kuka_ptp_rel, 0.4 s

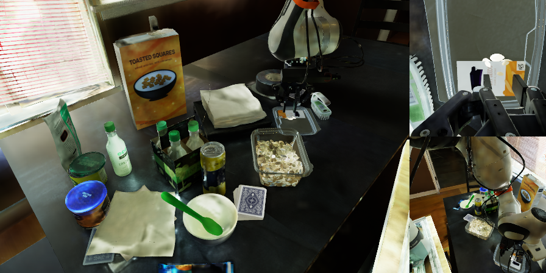R joints -24 35 -10 -123 14 157 15, 455 -313 31, 0 1 -100, 86 51 0, 31. Camera 206 496 533, 49 -63 -60, -81 -58 -5

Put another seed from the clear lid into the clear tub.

PTP_REL {A1 -0.08, A2 1.01, A3 0.15, A4 0.45, A5 0.26, A6 0.50, A7 0.01}
GRIP(30.9)
